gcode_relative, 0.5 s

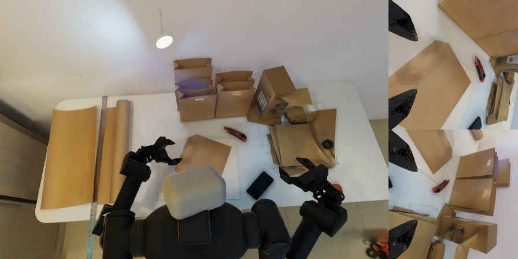R 273 -445 262, 76 31 -56, 39 -92 1, 92. L 416 69 93, 26 -70 -67, -93 -38 4, 92. Camera 19 -11 1317, 39 -1 -92, -6 -100 -2

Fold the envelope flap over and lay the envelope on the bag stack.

T2 G91 G1 X-16.7 Y-20.9 Z-33.0 A5.6 B0.0 C-5.8 S92.4
